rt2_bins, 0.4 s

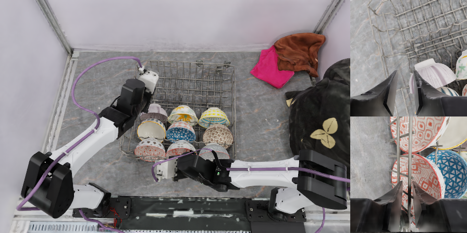R 161 35 88, 45 62 -64, 83 -4 55, 17. L 372 167 179, 84 -17 -52, -32 -92 -23, 24. Camera -143 26 978, 48 2 -88, 2 -100 -2

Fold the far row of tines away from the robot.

0 130 127 129 129 128 126 255 140 97 122 168 144 86 185
